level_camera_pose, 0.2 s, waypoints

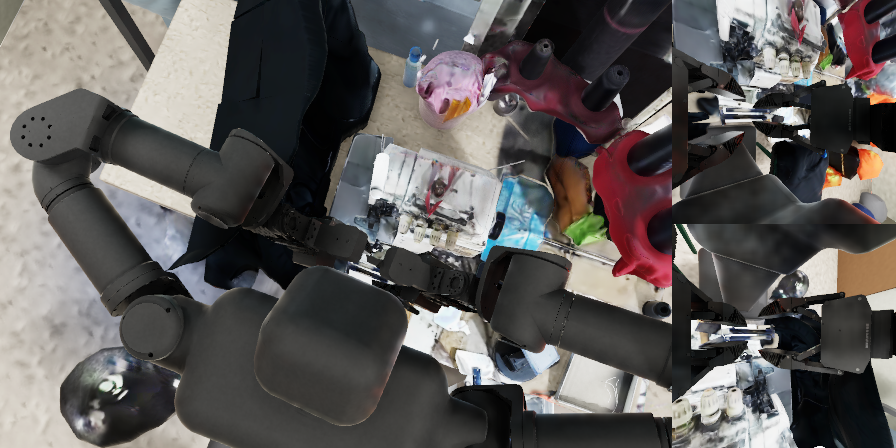R 84 1082 125, -53 83 19, 34 0 94, 22. L 41 1076 141, 58 78 -21, -34 0 -94, 55. Camera 1228, 0 98 20, 100 0 0
R521770281447583519534500594022 L510769285558578479466500406055

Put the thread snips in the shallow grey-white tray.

R533768277447583519534500594008 L506763287559578479466500406055
